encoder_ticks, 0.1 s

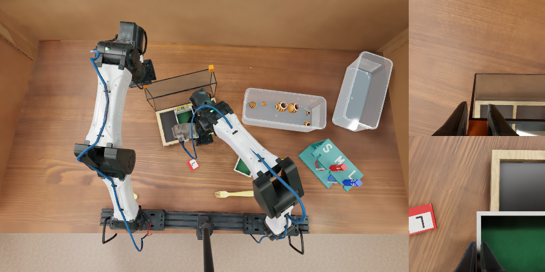R joints 36 120 94 -57 -28 -72, 305 59 96, -18 45 -88, 95 32 -3, 3. L joints -6 131 138 -82 -6 -19, 491 231 188, 25 9 -96, 29 -96 -1, 16. Camera 156 9 862, 20 0 -98, 4 -100 0
2456,3415,3121,1403,1732,1234,3,1985,3537,3621,1113,1980,1826,16

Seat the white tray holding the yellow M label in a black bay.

2430,3442,3156,1417,1722,1226,0,1982,3540,3619,1107,1989,1830,11
